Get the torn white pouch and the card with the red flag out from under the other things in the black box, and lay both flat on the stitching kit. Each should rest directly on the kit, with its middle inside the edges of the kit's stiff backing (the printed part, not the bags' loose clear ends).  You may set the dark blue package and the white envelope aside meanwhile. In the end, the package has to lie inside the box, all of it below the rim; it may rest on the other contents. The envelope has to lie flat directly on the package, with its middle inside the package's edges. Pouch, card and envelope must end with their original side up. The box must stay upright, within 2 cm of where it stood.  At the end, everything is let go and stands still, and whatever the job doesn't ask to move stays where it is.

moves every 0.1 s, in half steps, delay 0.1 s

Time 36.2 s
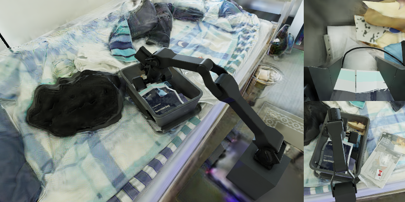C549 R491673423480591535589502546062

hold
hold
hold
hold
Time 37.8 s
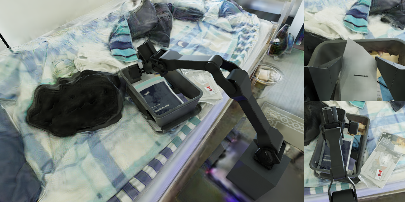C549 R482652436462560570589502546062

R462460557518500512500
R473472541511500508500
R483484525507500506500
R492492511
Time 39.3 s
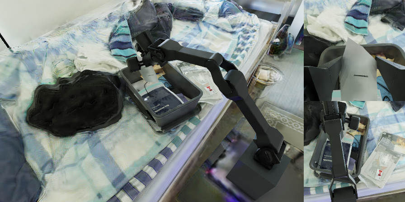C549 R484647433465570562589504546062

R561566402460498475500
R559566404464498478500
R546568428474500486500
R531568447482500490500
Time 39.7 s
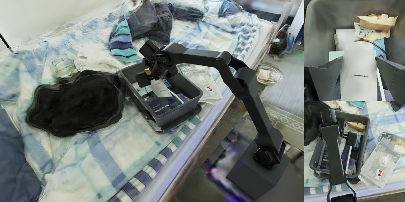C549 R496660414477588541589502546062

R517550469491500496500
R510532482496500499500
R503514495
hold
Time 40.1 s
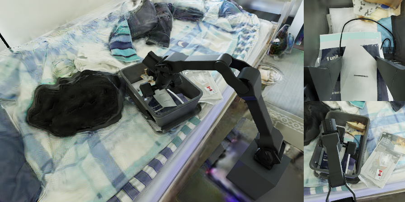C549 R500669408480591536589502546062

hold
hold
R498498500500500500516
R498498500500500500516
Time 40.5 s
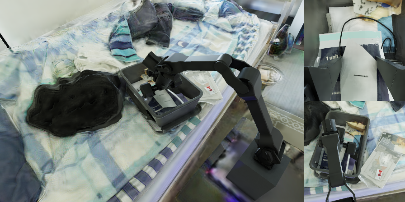C549 R500669408479591536589502546065

R500500498500500500510
hold
hold
hold
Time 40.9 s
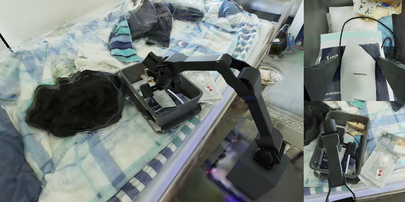C549 R500669408480591535589502546078

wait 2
R502478500
R502456498
R515418485504500503500
R528392475507500504500
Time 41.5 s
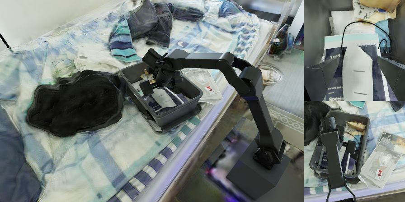C549 R501663407479591536589502546078

R535394470511500504500
R537410471511500504500
R527444479507500504500
R517464487505500503500
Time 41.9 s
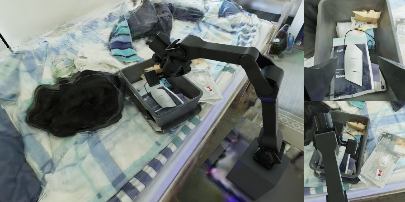C549 R507643402476588542589502546078

R508488493
R503496496
hold
hold
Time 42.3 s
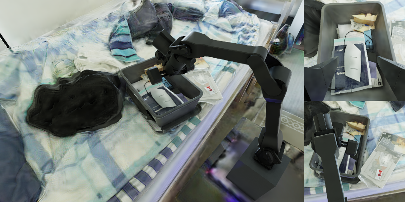C549 R509639401475587544589502546078

hold
hold
hold
hold
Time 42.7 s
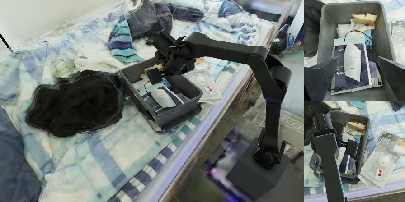C549 R509640401475587544589502546078

hold
hold
hold
hold
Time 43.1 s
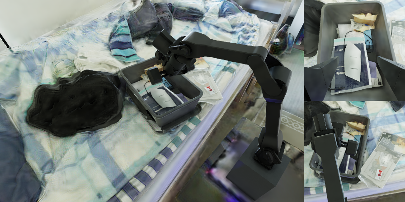C549 R509640401475587544589502546078

hold
hold
hold
hold
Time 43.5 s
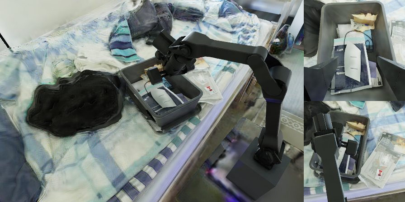C549 R509640401475587544589502546078

done
